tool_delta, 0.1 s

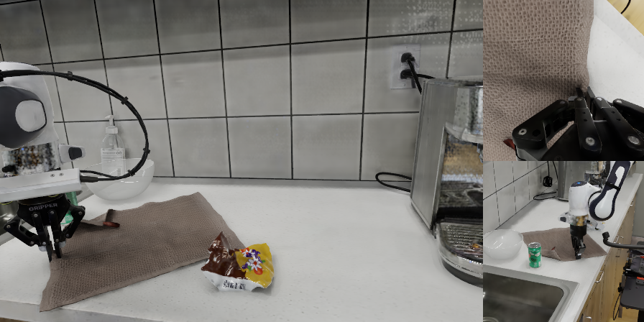R -372 306 537, 0 100 -1, -91 0 -40, 9. Camera 322, -1 26 97, 100 6 0

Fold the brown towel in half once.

R501498496500500500491
